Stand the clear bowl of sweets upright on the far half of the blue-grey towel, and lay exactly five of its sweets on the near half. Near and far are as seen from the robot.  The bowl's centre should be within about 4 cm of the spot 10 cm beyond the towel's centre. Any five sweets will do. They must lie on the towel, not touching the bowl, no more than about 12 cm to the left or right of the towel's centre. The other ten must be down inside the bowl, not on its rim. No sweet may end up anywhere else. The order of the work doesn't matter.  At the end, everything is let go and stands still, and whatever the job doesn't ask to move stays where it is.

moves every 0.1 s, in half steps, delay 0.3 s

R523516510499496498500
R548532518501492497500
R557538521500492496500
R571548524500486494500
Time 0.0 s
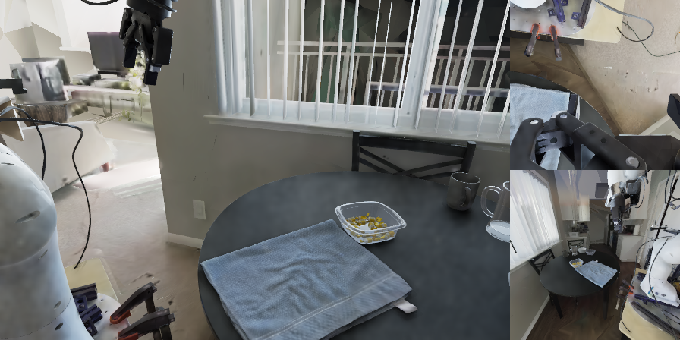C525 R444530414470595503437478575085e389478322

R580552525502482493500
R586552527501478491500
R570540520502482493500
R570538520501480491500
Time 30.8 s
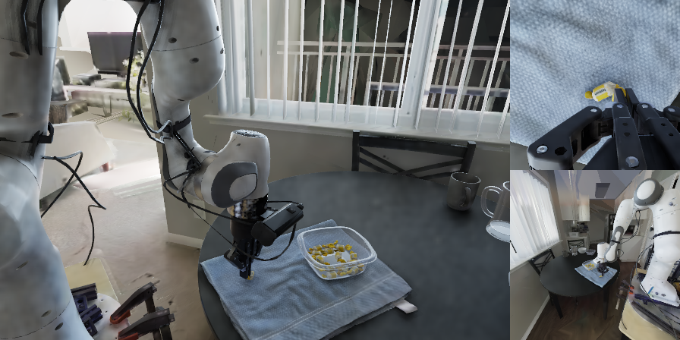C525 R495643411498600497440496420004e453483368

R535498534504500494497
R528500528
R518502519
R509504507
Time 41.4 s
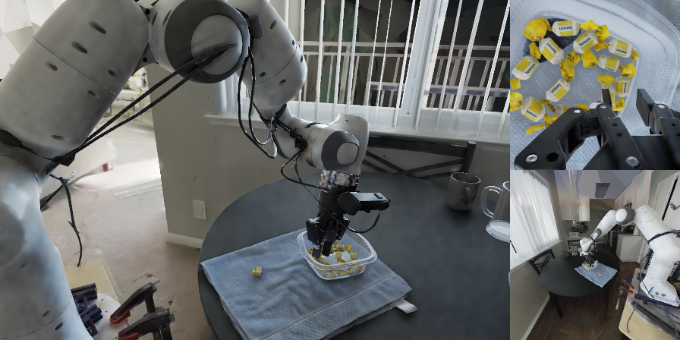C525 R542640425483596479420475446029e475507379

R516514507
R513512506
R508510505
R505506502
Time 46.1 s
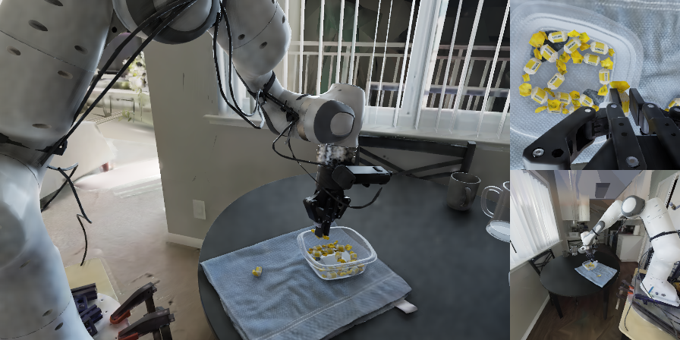C525 R539623422490598482414482452013e466494374

R427486451511520489490
R442482462509518490490
R442492462509518490490
R443502464509518490490
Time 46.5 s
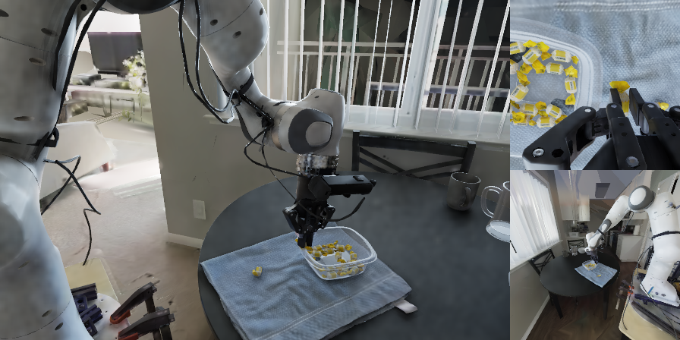C525 R528625414492598484411486457013e458486370

R439514459508520488490
R457510472507516491490
R469524480507516491490
R485534489506516489490
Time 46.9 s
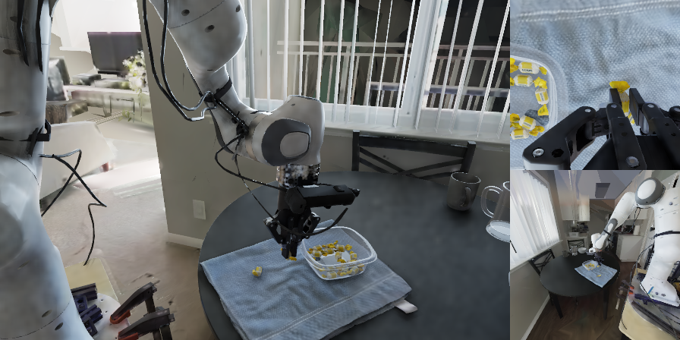C525 R519627406495599487408491463013e452481366

R493544492506516489490
R501532497503512492490
R509534507502510495490
R518534514502508495490
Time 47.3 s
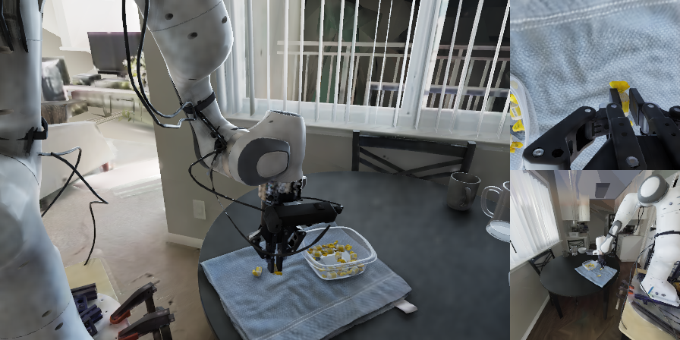C525 R511632401498600491405496468013e450480365

R522534517502506495490
R522534517502506495490
R522530517500506496490
R522526517500506496490
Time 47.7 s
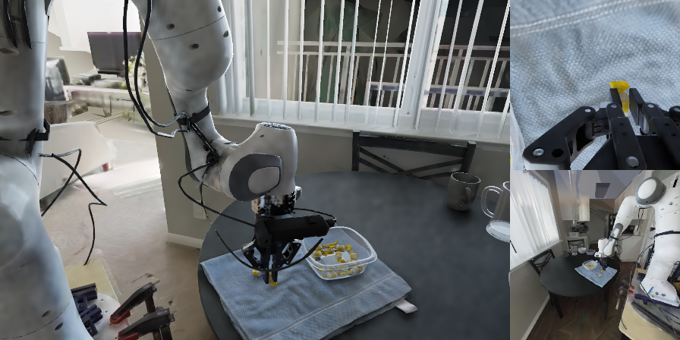C525 R509638399500600492404498472013e452481365

R524522518
R524520518
R526520518
R526518518
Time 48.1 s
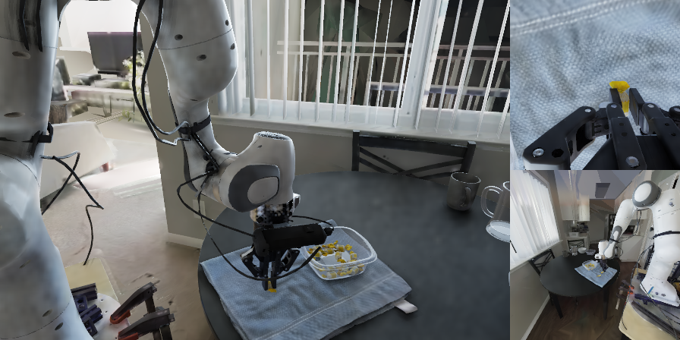C525 R509642399501600492404499472013e454483367

R527512520
R529508519
R529504521
R529502521
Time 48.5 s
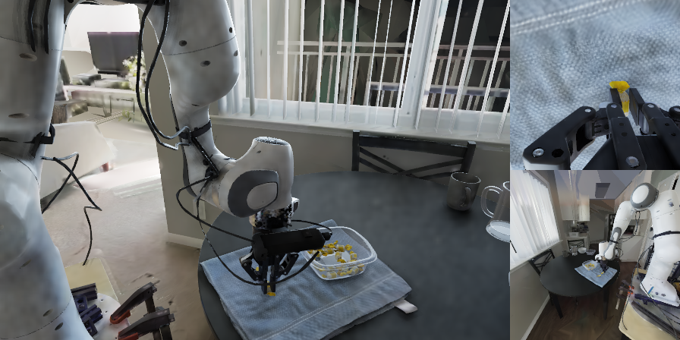C525 R508644399501600493404499473013e456484368

R529502521
R526504518
R517506511
R508504503
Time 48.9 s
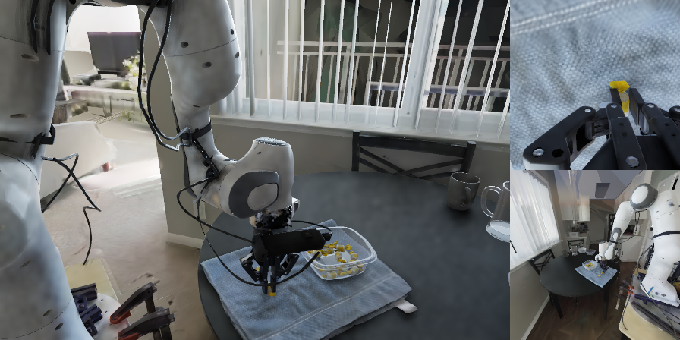C525 R509645400501600493404499473013e457485369

hold
R497498497
R497496497
R497496497
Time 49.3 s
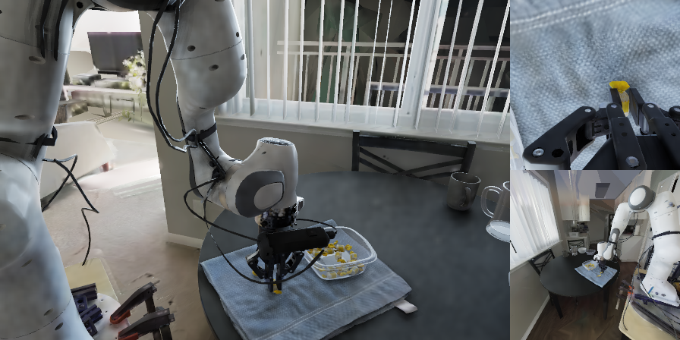C525 R512645402503600493403501474013e458486370

R497496497
R497496497
R497496499
R497496499
R497494499
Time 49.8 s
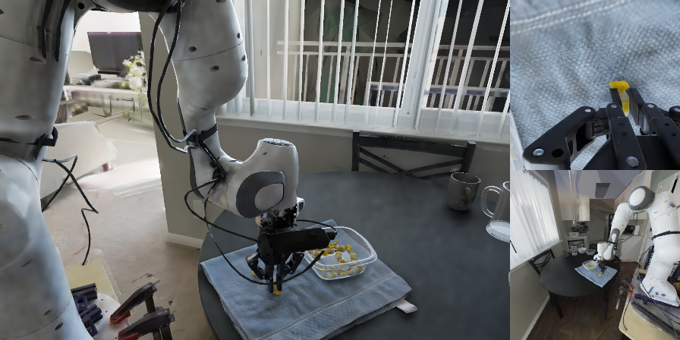C525 R512646402502600493403500474013e458486370

R497494499
R500494500
R498496501
R498496501
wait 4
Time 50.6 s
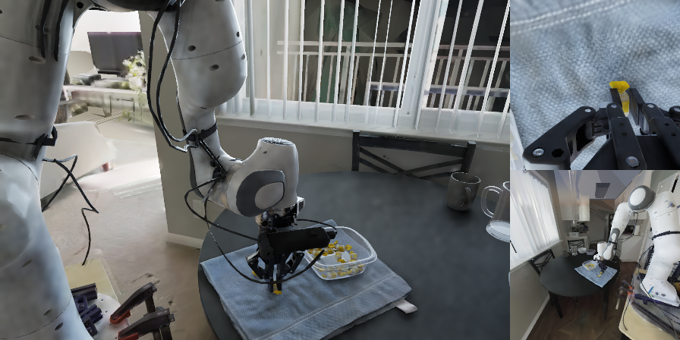C525 R512645402502600492403500474013e458486370

hold
R497500499500500500527
R497500499500500500527
R499500498500500500526
R500500500500500500517
R500500500500500500508
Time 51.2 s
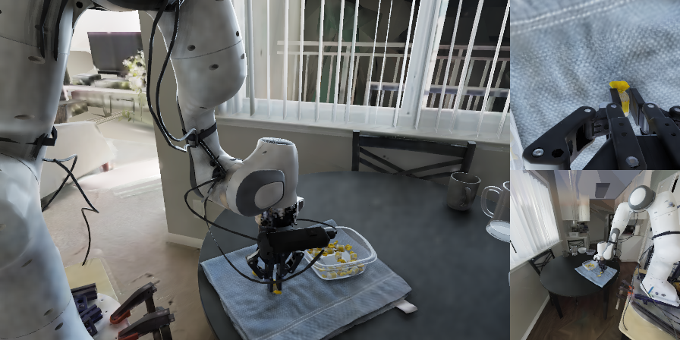C525 R512645402502600492403500474017e458486370

hold
hold
hold
hold
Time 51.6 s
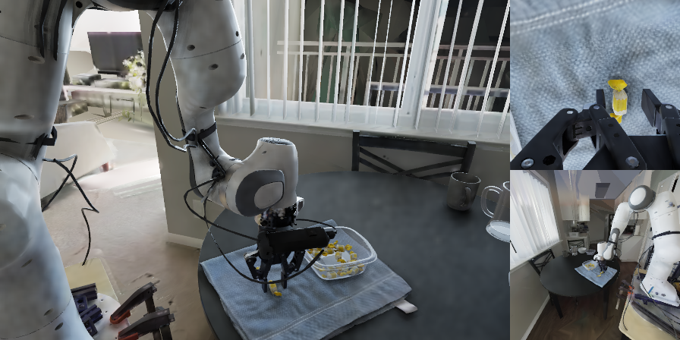C525 R512645402502600492403500474040e458486370

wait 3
R501472502
R500446504
R507408512502504499491
R512380521506510498491
R532390533508514499494
R549412539508516499500
R559442542508516499500
